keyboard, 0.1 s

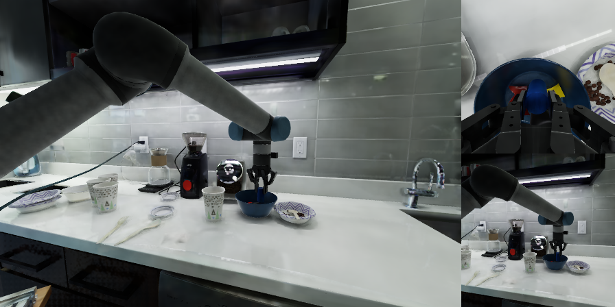R 132 220 672, 0 100 0, 82 0 -57, 27. Camera 310, 0 10 100, 100 0 0

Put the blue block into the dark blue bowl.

> x22
